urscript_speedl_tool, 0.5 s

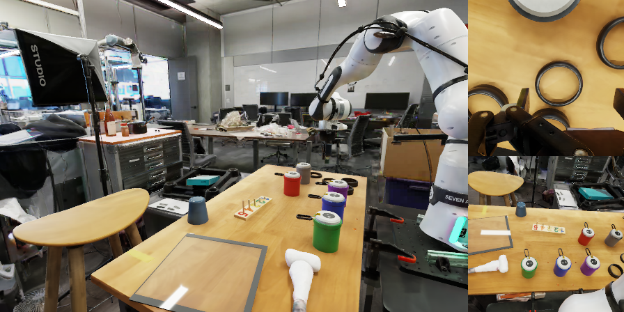R 469 316 1190, 0 100 -2, 23 2 97, 82. Camera 426, 0 23 97, 100 1 0

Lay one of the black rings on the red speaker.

speedl(in_tool([-0.113, -0.004, 0.046, -0.01, 0.00, -0.30]), a=5)
rq_move(0)
